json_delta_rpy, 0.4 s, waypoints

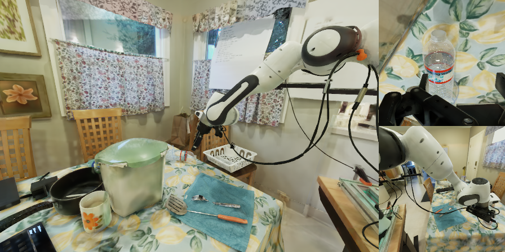R 749 -245 123, 40 0 -92, -25 96 -11, 84. Camera 454 524 481, 38 -88 -27, -92 -40 4

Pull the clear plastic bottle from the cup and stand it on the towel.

{"arm": {"position": {"x": 31.9, "y": -26.1, "z": -15.3}, "rotation": {"roll": 1.1, "pitch": -2.3, "yaw": 0.5}}}
